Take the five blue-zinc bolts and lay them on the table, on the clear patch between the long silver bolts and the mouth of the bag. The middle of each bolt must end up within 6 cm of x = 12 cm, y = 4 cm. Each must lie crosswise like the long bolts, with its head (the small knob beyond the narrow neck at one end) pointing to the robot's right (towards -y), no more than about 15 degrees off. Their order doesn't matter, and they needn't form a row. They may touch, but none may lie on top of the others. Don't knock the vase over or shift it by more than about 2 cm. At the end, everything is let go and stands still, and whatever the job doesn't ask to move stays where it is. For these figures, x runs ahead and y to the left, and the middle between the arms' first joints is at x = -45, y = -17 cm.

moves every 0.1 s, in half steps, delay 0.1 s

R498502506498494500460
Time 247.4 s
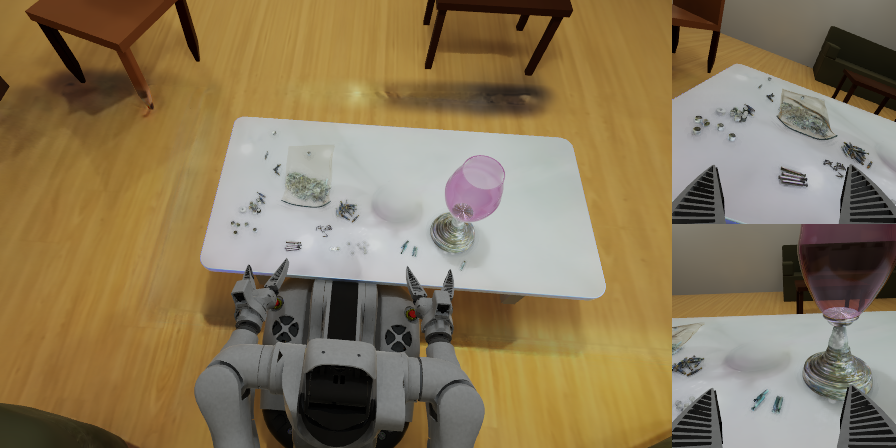C562 R571798373506535593600502493119e539758213 L445802380510538592594467503119e445755218

R497504510498486502460
R492506529498472504460
R488512545498462504460
R482514580498458498460
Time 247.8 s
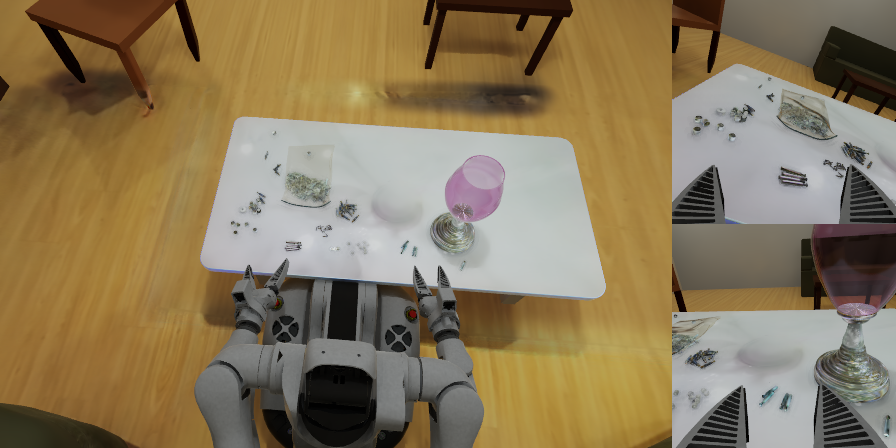C562 R569801377489538592599504510043e549769222 L445802380510538592594467503119e445755218

R477516606497456490477
R474514625494462478492e660594662
R476512628491472467500
R478510618486478457500
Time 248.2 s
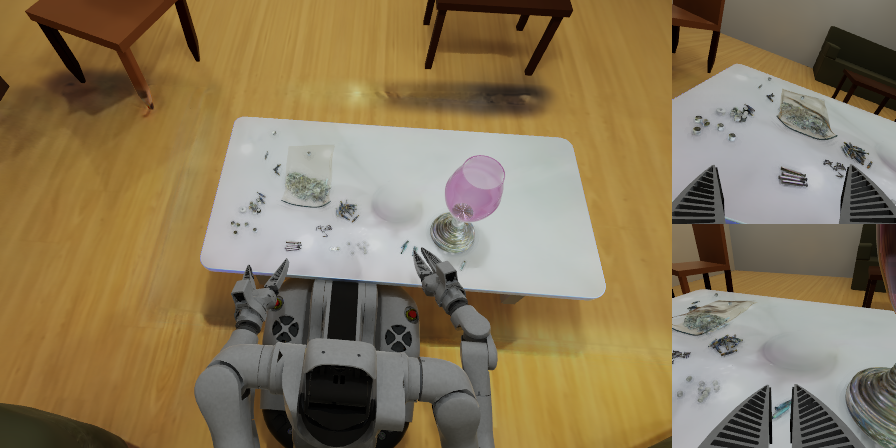C562 R563807397471546584594495535019e575786248 L445802380510538592594467503119e445755218

R491506609486484451500
R500500594488486449500
R505496582488486451500
R513490563490488457500
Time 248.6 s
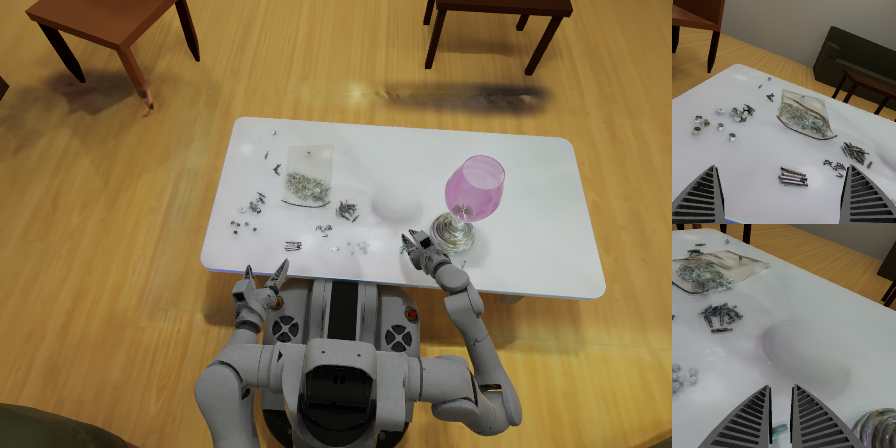C562 R558813413479565573583472549019e595786280 L445802380510538592594467503119e445755218

R518482553493490464500
R513486541493490468500
R523486540493492466500e583380608
R529482540493490466500e562384599
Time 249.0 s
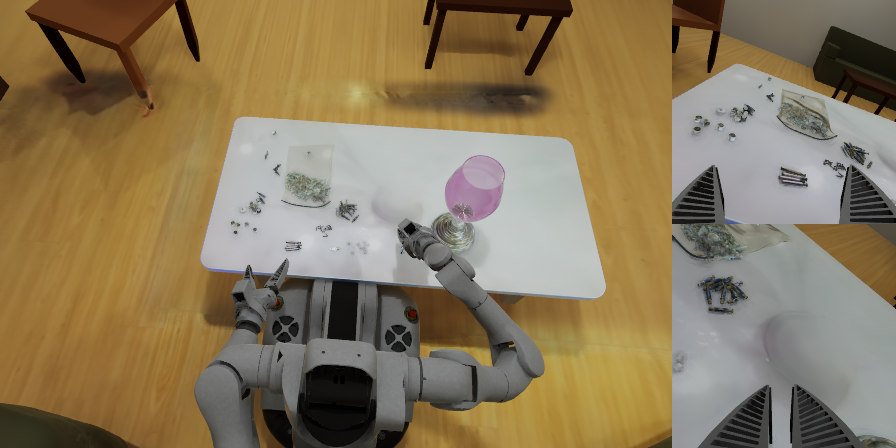C562 R557815418485573567572462558019e607774300 L445802380510538592594467503119e445755218

R538466547498490470500
R526466544500490474500
R513474535496488476500
R513470535496486476500
